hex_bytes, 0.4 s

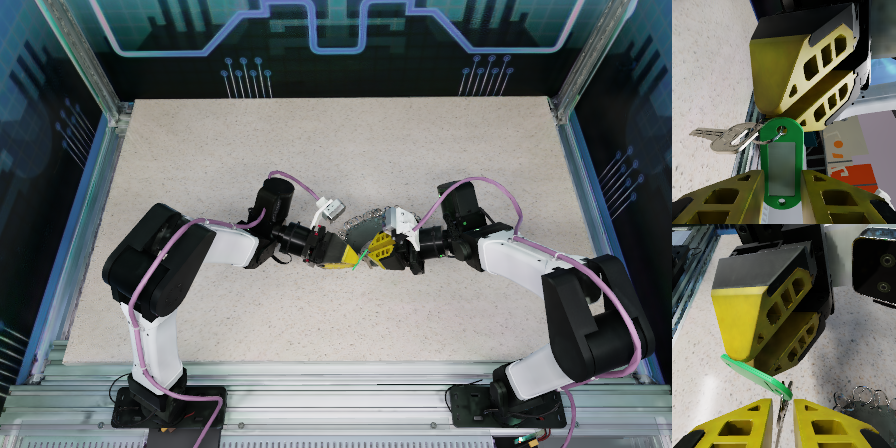R 66 820 416, -92 40 3, 4 1 100, 12. L 25 821 400, 93 13 -33, 4 -96 -28, 20. Camera 953, -1 86 50, 100 1 0

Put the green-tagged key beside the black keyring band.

8148207FF7E37FD7D7FFF7F97FC8007FC7F67EFE3B
